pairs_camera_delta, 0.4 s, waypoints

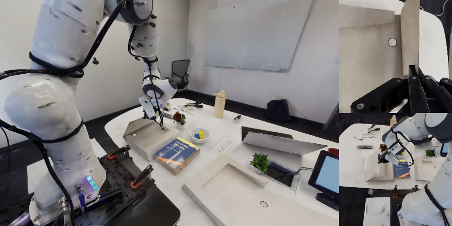R -170 30 936, -56 54 63, -52 -82 24, 3. Camera 644, -2 -90 -44

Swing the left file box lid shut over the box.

position x=+49 y=+59 z=-18 rotation rx=+14.4 ry=-7.4 rz=+14.2 grip=-3
